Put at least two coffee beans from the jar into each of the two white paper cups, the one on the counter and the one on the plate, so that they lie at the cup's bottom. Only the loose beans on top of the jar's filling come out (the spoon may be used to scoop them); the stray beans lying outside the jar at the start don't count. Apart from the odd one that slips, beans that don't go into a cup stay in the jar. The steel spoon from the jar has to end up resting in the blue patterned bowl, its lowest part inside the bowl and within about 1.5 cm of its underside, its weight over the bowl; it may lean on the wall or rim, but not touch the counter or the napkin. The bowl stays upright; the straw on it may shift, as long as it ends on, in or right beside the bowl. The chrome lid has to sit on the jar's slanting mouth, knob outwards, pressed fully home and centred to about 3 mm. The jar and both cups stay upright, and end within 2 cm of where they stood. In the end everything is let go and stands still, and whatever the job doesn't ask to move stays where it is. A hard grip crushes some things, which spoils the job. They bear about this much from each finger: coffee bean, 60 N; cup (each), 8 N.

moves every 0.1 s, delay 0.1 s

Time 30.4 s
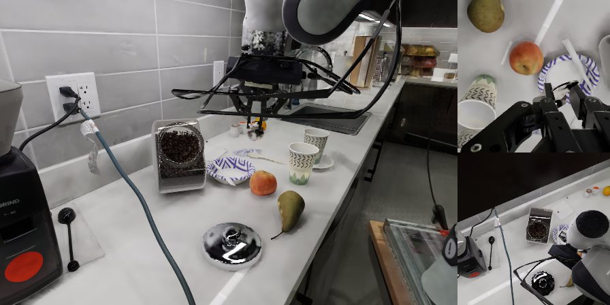C523 R519548410500597524402496518024e621448345

R560500567491522504490
R559500568491522504490
R558500569491522504490
R556498570491522503490
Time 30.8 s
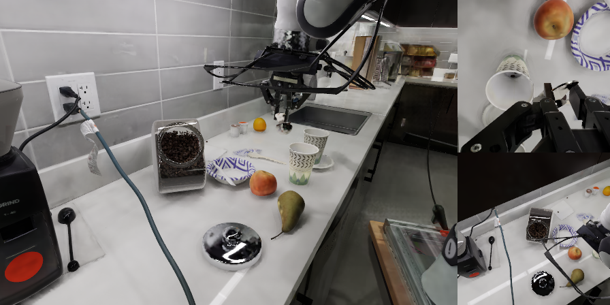C523 R539549431501599515409495541024e625448346

R554497573491522503490
R552498577491522502490
R548500575491520502490
R544502573492519501490
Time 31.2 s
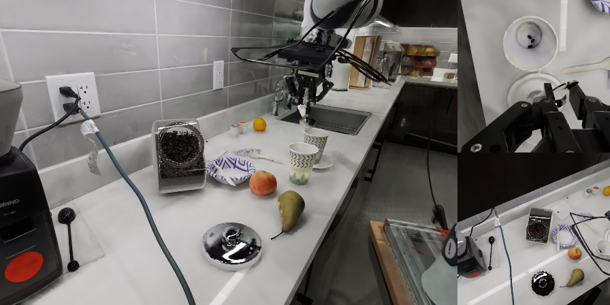C523 R559548449499600506421495562024e624448350

R533502562493515500490
R524502552495512499490
R511502536497507499490
R502501524498503499490
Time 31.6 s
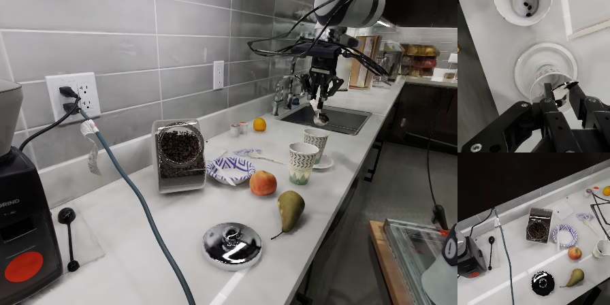C523 R571548464498600500433499574024e619449357

R497501516
R496500512
R497499511
R498499510
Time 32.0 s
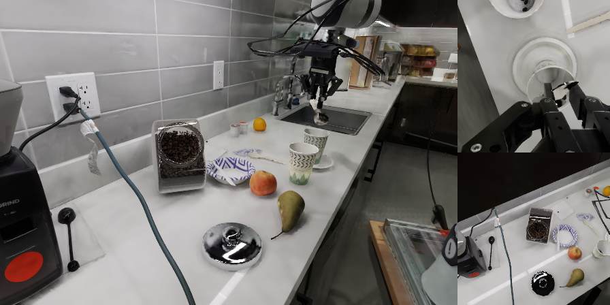C523 R572549467498600499434500575024e616449360

R498500509
R500501507
R500501505
R501501502
